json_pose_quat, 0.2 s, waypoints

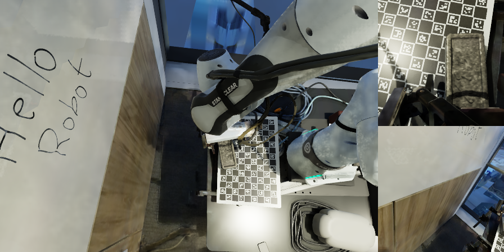R 278 3 70, -24 46 -85, 96 21 -16, 82. Camera 391 173 838, 2 -30 -95, -100 -8 0
{"arm": {"position": [0.278, 0.003, 0.070], "rotation": [0.253, -0.621, -0.734, -0.102], "gripper": 0.082}}

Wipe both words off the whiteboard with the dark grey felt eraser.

{"arm": {"position": [0.280, 0.002, 0.070], "rotation": [0.253, -0.622, -0.734, -0.103]}}
